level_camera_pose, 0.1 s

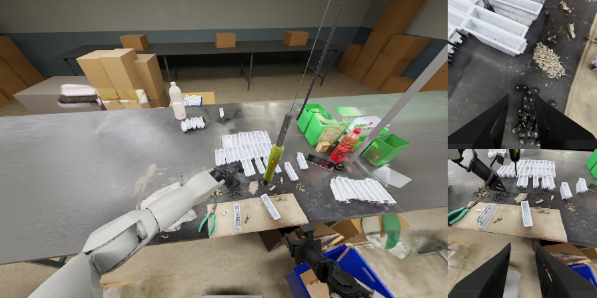R 266 658 186, -21 58 79, 97 0 25, 42. L 69 768 491, 51 79 34, 57 -2 -82, 42. Base. Camera 804, 0 70 71, 100 0 0
R566665296479558579597500525042 L517692373551579534557498418042 B500500500

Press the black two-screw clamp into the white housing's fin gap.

R567664296479558579597500526044 L517692373551579534557498418043
